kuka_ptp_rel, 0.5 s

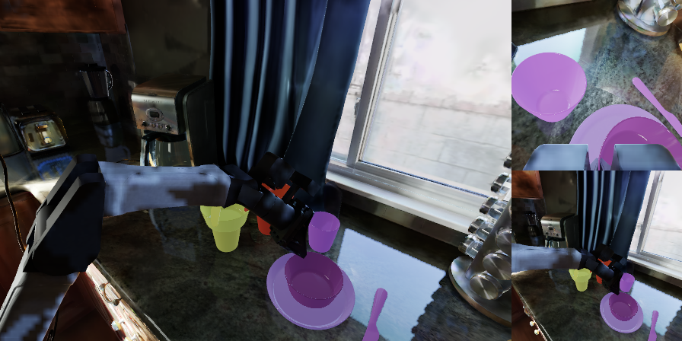R joints -14 125 107 -28 25 3, 517 -204 56, 51 -57 -64, -55 -79 26, 1. Camera 131 -381 490, 68 56 -47, 64 -77 2

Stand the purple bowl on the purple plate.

PTP_REL {A1 -0.11, A2 -0.19, A3 -0.37, A4 0.28, A5 -0.45, A6 -0.30}
GRIP(16.3)
